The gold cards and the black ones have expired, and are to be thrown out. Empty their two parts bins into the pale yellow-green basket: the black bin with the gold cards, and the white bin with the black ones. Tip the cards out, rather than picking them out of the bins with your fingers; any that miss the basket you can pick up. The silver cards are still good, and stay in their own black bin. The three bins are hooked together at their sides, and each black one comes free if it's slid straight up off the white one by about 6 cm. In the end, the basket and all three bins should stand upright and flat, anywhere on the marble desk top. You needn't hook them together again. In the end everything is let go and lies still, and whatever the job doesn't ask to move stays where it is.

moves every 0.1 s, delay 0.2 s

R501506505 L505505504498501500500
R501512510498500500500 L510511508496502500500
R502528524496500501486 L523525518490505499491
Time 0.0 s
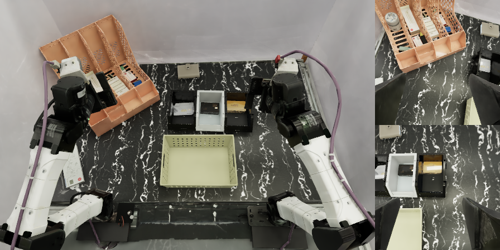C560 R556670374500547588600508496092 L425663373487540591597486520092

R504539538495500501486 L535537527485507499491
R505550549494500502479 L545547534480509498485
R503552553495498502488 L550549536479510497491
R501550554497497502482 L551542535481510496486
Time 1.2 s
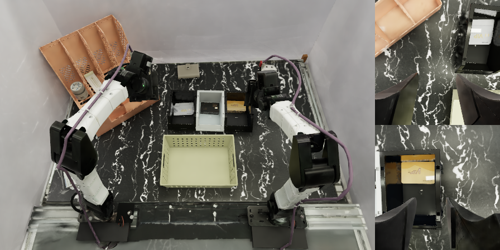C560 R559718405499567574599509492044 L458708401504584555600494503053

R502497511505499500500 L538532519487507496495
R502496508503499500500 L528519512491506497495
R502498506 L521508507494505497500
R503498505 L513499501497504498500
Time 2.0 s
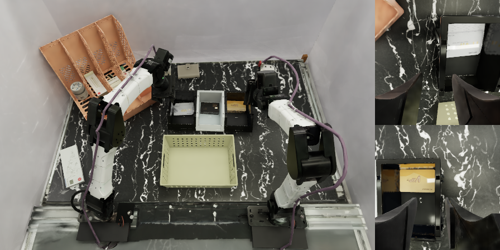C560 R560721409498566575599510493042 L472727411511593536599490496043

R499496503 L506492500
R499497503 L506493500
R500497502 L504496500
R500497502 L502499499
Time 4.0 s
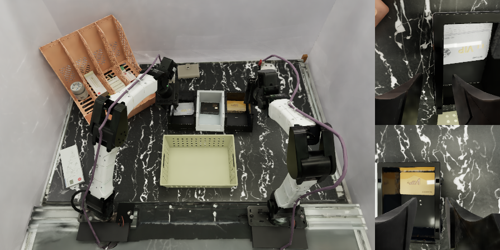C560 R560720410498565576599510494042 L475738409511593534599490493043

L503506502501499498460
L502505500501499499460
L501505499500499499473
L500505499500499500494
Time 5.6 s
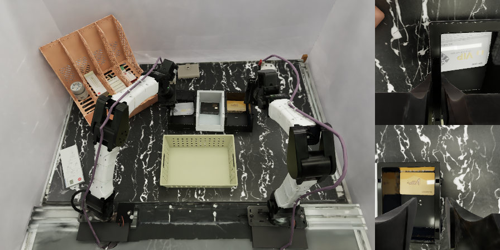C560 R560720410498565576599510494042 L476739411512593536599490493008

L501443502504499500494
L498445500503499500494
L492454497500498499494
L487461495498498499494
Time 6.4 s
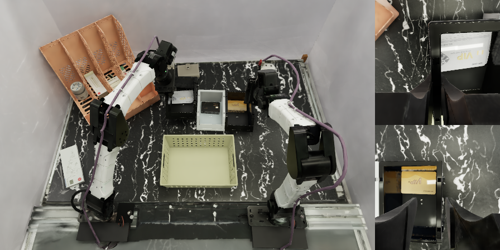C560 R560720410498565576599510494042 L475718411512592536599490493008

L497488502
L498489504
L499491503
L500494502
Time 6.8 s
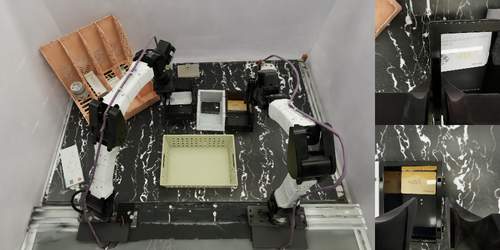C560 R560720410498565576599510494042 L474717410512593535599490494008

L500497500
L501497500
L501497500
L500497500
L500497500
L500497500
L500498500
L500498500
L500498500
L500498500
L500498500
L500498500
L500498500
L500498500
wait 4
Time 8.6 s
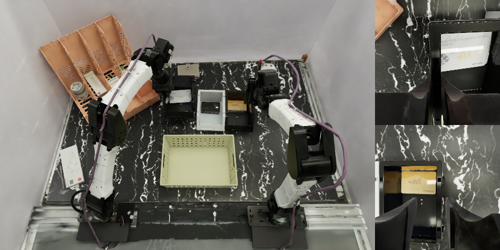C560 R560720410498565576599510494042 L474716410512593535599489494008

hold
hold
L500502500
L500502500
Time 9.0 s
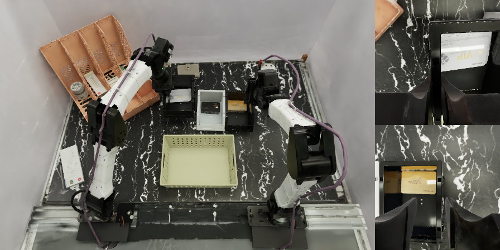C560 R560720410498565576599510494042 L474715410512592536599489494008

L497499501500504501494
L493495502500508501494
L482495507499518500494
L472495511499527500494
L467499514499534500494
L467508513498540501494
L481534506496534501494
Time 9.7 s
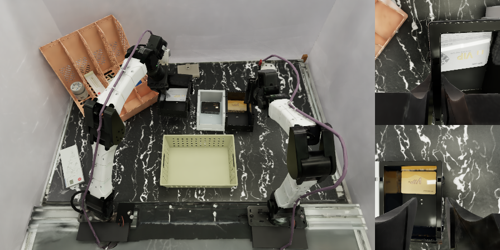C560 R560720410498565576599510494042 L468713413518592535597489480008

L494559499494527501494
L502576494494518501494
L507576496496512500494
L509556505501507498494
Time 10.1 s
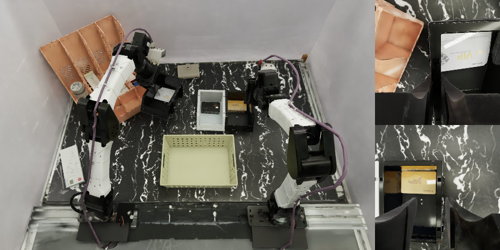C560 R560720410498565576599510494042 L458719416524593528589490456008

L510539512505505496494
L510528511505504496494
L509526506502503497494
L507518502500503498494
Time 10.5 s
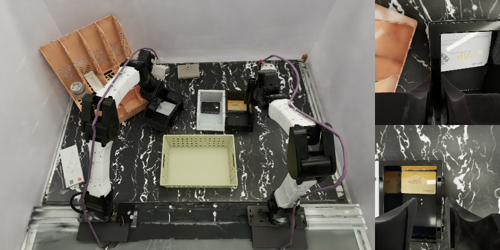C560 R560720410498565576599510494042 L458736415525594525587490451008

L507513501499503498494
L506513498498502499535
L505513496497502499535
L504514495496502499530
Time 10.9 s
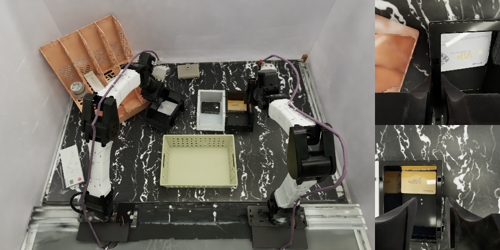C560 R560720410498565576599510494042 L459739417527592528586490450010

L504514493495502500500
L502509493495502500500
L500503494496502501500
L499487496497501501500
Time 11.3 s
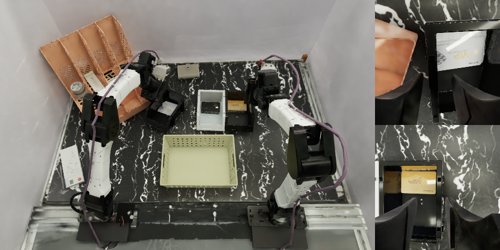C560 R560720410498565576599510494042 L460739417529592528586489449041

L498471499
L501457502500500501500
L503450503502498500500
L523465493506491499500
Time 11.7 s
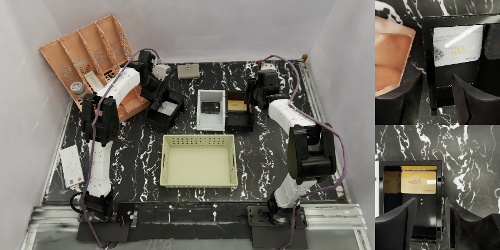C560 R560720410498565576599510494042 L460734417529592527585488449041

L543478485510483497500
L561484482516477495500
L571480491524473493500
L569478504529469491500
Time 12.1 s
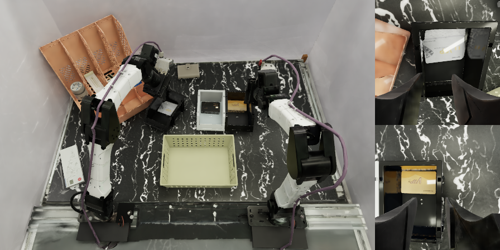C560 R560720410498565576599510494042 L468727414528590532588490453041

L564481512531465490500
L552484516528465490500
L543486516526467491500
L527486518521472492500
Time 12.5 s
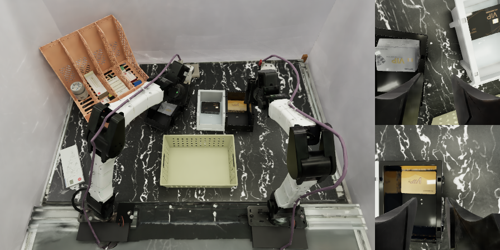C560 R560720410498565576599510494042 L492727406525581553594493467041

L514493517516477495500
L501501516510482498500
L495505514506487500500
L492504513504490500500
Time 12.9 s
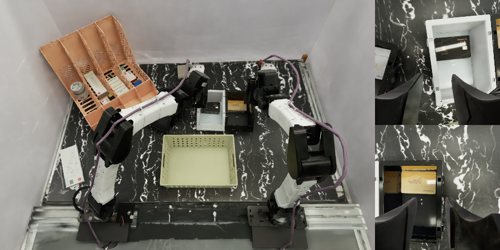C560 R560720410498565576599510494042 L505722407520568571598489483041

L494502510504492500500
L494502509503493501500
L494503509503493501500
L494504507502495501500
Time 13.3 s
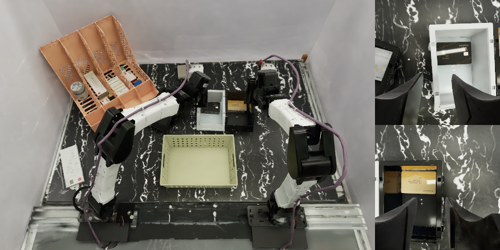C560 R560720410498565576599510494042 L505723408517566573599488488041

L496503505502496501500
L498500504
L499499502
hold
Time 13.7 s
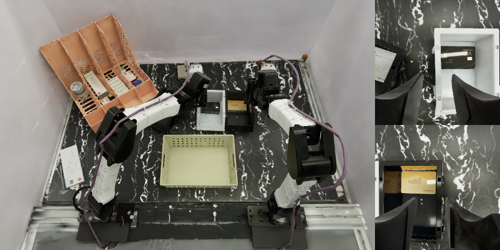C560 R560720410498565576599510494042 L504724410513565575599489492041

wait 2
R504502502 L502504498
R508503503501501500500 L504508497
R507514503 L505519497
R504526503 L505530496
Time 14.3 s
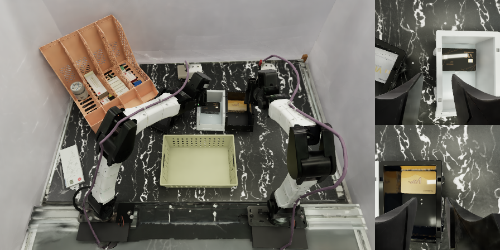C560 R560720410498565576599510494042 L503724410512564576599490493041

R498535504 L505538495
R496540507 L506540495
R495537509 L507532496
R494531510503499500500 L508524498
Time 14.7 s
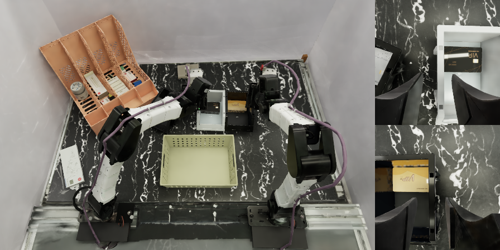C560 R562727408499566575599510492042 L504732410511565575599490494041

R495516512504499500500 L507512499
R495506512505499500500 L506504499
R496501510504500500460 L504501498501500499460
R496502507503499500460 L503501497500500500460
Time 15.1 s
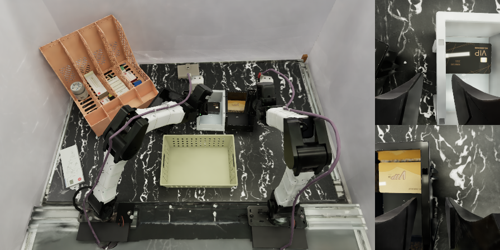C560 R562736408499567575599510492042 L505740410511565575599490493041

R497504505501499500473 L502501496500500500473
R500505504501501499493 L498502496499500501493
R499505504501500500493 L498502496499500501493
R500504503500500500493 L498502496499501502493
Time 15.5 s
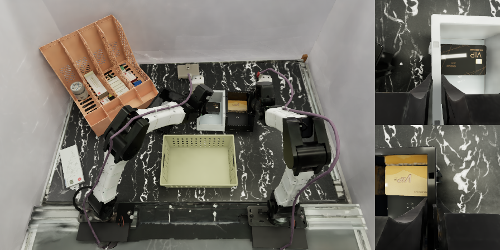C560 R560735409498565576599511494008 L506739410512564576599488494008

R500504503 L498502497
R500504502 L498502496
R500501503501501500493 L499502496
R500498505502501500493 L499502496
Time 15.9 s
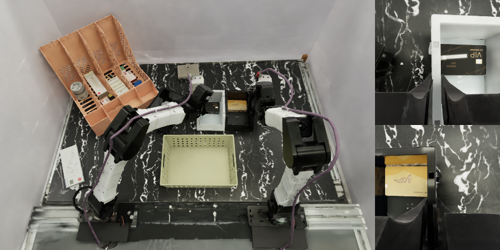C560 R560735410497564577599511494008 L506739410512563576599488494008

R500488509505501500493 L499502496
R500479513507501500493 L499502496
R500467512507501500493 L499502496
R500455512507501499493 L499502496
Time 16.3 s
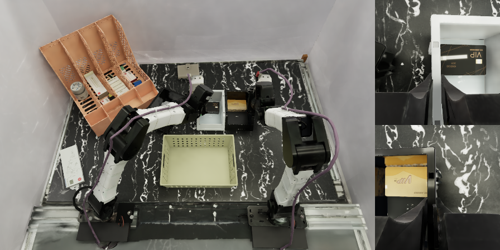C560 R560735411497563577599511495008 L506739410512563577599488495008

R500444512507501499493 L499502496
R500433511507501498493 L499502496
R501424511509502498493 L499502496
R501421511510502498493 L500502496
R510427508509502498493 L500502497
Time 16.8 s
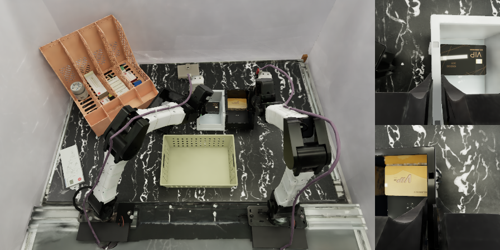C560 R560731410497565576599510495008 L506739410512563577599489494008

R519433505508503498493 L500502497
R532442499506502499493 L501501497
R543451493504502501493 L501501499
R542459489503500502493 L502498502501499498493
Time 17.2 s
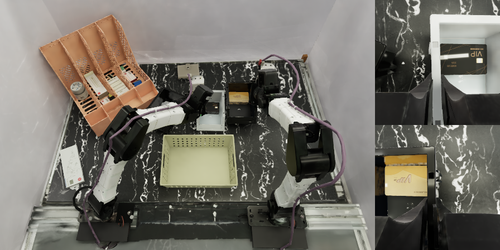C560 R562720411499565576599509494008 L505739410512564576599490493008

R533463488502498502493 L503495504502498497493
R516464493504495502493 L505486508504498495493
R505463497505494502493 L508477511506497493493
R499462501507494502493 L507463510505497494493
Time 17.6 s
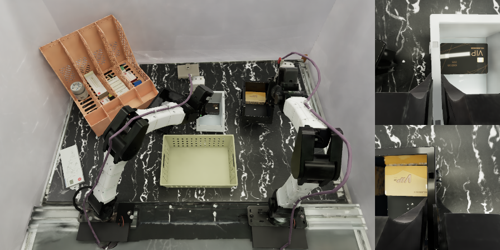C560 R577718407504569573599508487008 L505739409512565575599491492008

R496461504508495502493 L505449508504498495493
R496461505509496502493 L505435508504498495493
R496461506509497502493 L506422510505497494493
R497460506510497502493 L509415514507497491493
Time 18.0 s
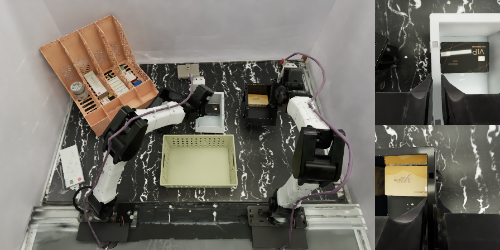C560 R579718405502571571599508490008 L504739407510568573599495491008

R497460506510498501493 L512411517510496489493
R498463507509498501493 L512420518511496488493
R498475505506499501493 L511430519512495488493
R498492502 L511443519512495487493
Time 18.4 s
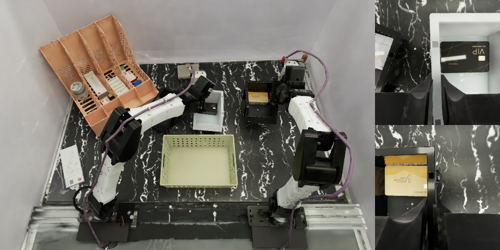C560 R578712406500567574599509491008 L502728405507573568599500490008

R499507498 L512450520512495487493
R500511497497500500493 L514451522513495486493
R501510498 L516449524514495485493
R501509499 L518448526515495484493
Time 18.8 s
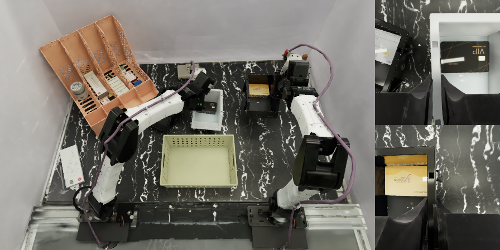C560 R578706407498563578599510493008 L501725403505575566599502490008

R501509499 L518448527516495484493
R501509499 L517451526515495484493
R500509499 L514460522513495486493
R500508499 L510471518510496490493
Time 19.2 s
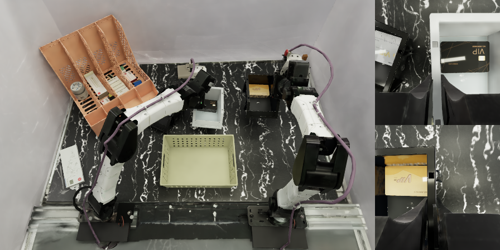C560 R578706407499563577599510493008 L502721404507573568599500490008

R500506500 L506485513507497494493
R501502501 L503497509504498497493
R501499501 L501503504
L499505502
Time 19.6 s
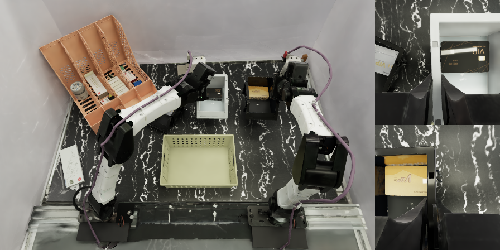C560 R578708407498565576599511493008 L506712408513565575599490492008

L498507500
L498508499
L497509499
L497509498
